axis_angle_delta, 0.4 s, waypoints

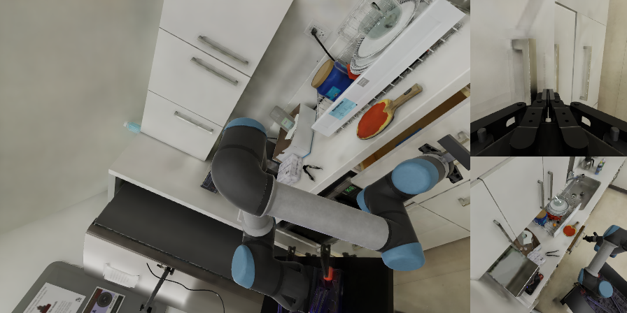R 435 -407 -125, 64 18 -75, -72 -21 -67, 1. Camera -83 -782 539, 49 86 -15, 31 -33 -89

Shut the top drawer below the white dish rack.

position: 5.4 1.7 -0.1; rotation: 0.89 -0.03 0.46 0.2; gripper: 0.0
